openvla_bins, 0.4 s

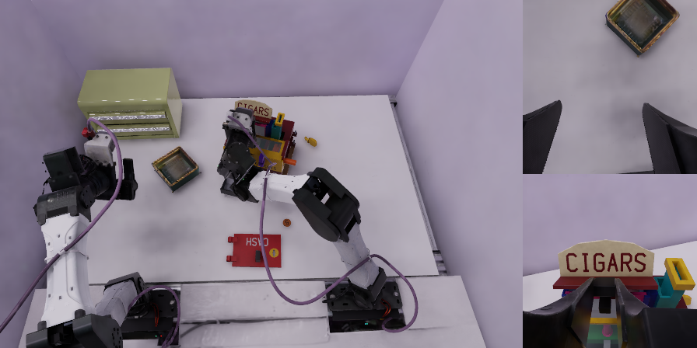R -35 -160 931, 26 -89 37, 97 23 -12, 22. L -373 22 844, 6 -30 95, 100 8 -4, 86. Camera 958, 1 -51 -86

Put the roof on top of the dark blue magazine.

127 132 133 128 128 128 54 128 128 128 128 128 128 255
